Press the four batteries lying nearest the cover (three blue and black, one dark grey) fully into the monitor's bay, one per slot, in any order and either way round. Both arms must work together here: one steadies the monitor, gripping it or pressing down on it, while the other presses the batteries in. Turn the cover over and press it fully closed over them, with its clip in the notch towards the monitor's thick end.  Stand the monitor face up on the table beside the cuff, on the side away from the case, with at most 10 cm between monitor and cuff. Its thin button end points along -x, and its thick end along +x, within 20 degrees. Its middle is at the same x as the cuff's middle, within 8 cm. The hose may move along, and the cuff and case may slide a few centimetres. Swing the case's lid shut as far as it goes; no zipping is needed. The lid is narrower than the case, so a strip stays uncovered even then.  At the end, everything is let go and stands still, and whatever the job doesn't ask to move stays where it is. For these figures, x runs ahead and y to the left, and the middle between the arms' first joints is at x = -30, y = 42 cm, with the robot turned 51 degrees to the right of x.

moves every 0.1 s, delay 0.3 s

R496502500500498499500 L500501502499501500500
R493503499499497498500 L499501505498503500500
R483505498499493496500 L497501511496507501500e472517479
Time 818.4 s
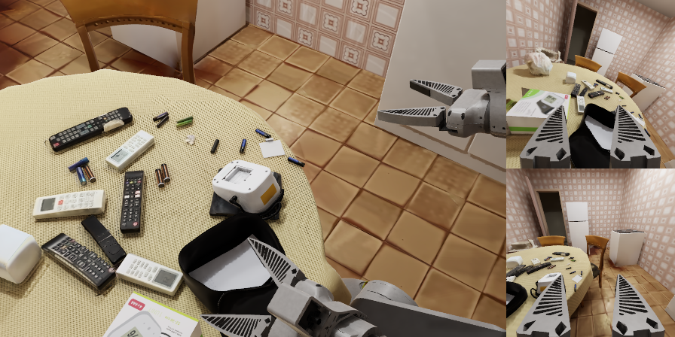C548 R569660436427533560564503576119e680623315 L489667339431538561552467579119e620621244

R476507498498490495500 L497501517495510501500e460525475
R468508498498487494460 L498501524492513501460
R463508498498486493460 L496501527491514501460
R472503500500490495460 L496497521495510502460
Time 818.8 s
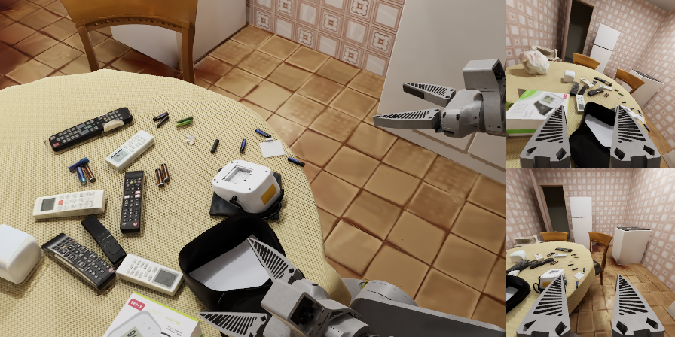C548 R566663436425538554559502580119e679630321 L488668341435541563556471577119e614626240

R472501501500489495460 L495496521495510502460e451528500
R468509498498486493460 L497501523492513501460e434532503
R473505501499489495460 L495500519493511502460
R473505502500490494475 L493499520494511502474
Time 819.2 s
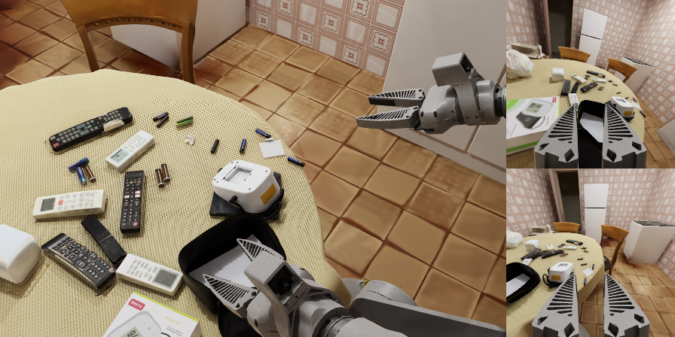C548 R554668434422547540545500589053e673649341 L487670349445548568568479570054e596639238

R468510498498487492500e473513576 L495502524492513501495
R474505500499489495500e484505564 L494499519494510501500
R481506500501490496500 L489500516492511502500e419477485
R479512486500486495500 L491504522489515502500
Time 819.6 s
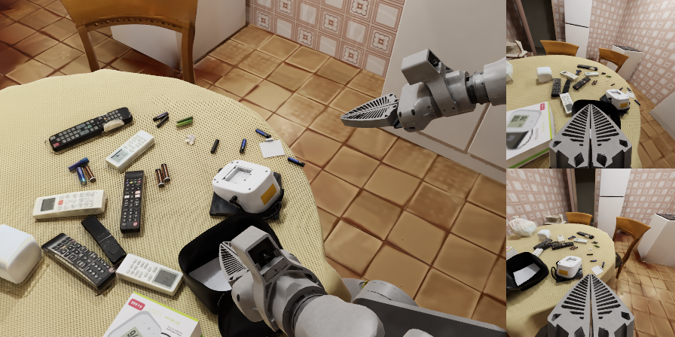C548 R543673432421556524529500596000e664659365 L487672357457556571579485559000e572648239

R484512474499486497500 L486503522488515504500e408461500
R491508471500488500500 L484501519490513504500
R495509471499490501500e524489507 L488499516493510503500
R500511469499491502500e530487502 L491499514494509502500e454466510
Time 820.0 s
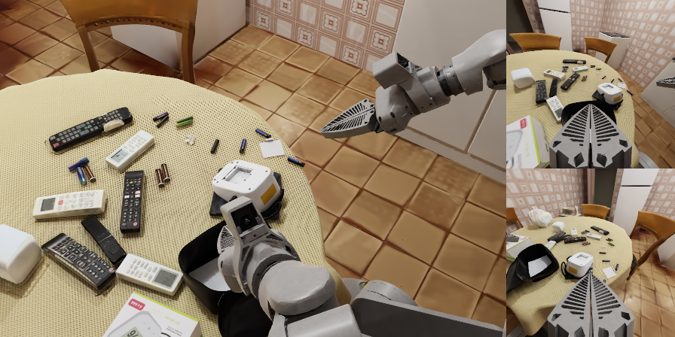C548 R534677427422561509512500599000e660659385 L487674366472564571589491544000e541641237

R504512468500491502500 L493501513493509501500e455461511
R505513461499491502500 L491500513492508501500
R504510474500494501500 L490496510495505502500
R504509474499494502500 L490496507495503502500e474467511
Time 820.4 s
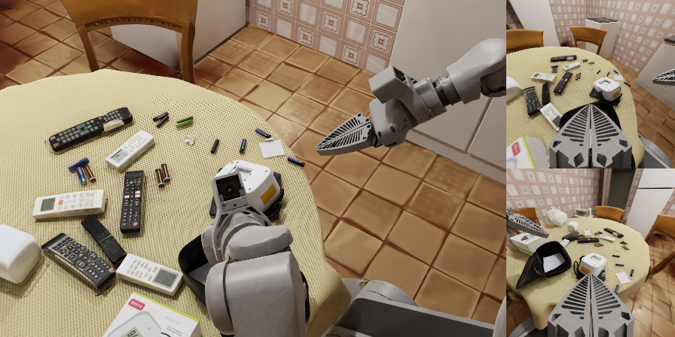C548 R531679415419559498497501600000e668655388 L485676373482572567595496530000e518629241

R503509468499492503500 L497503506492504500500e470462516
R504512462499491502500 L488500506491504501500
R504509474500493501500 L488494506495502502500
R504508475500493502500 L492495505495501501500e482477517
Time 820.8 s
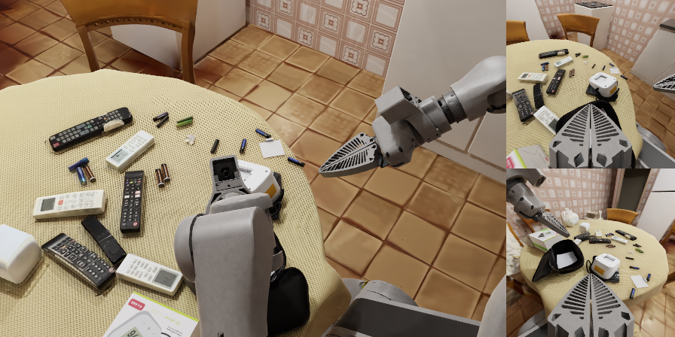C548 R532682403418556489487501599000e676651385 L486679376489579561598497522000e505618247

R503510468500492502500 L500506501491501499500e478474524
R504512463499491502500 L490500502490500501500
R503508476499494502500 L490494505494500502500
R503509476500494502500 L494497506495500501500
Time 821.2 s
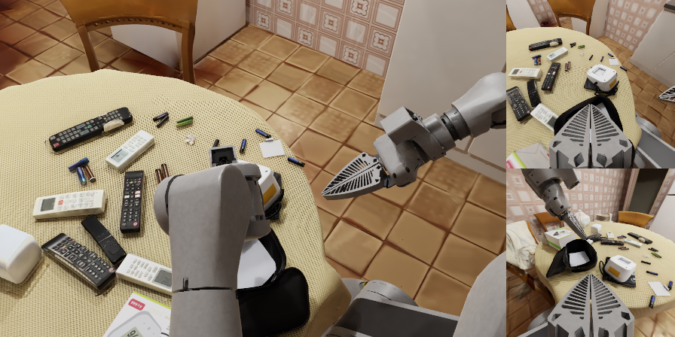C548 R533685391418553480477500597000e682648383 L487683377493586551598498518000e496609256

R502511468500493502500 L500508501492500499500e485479525
R502512466499492502500 L498507502491500499500e485476529
R500515469500493502500 L491504506493499501500
R498518471500494502500 L495510507495499501500
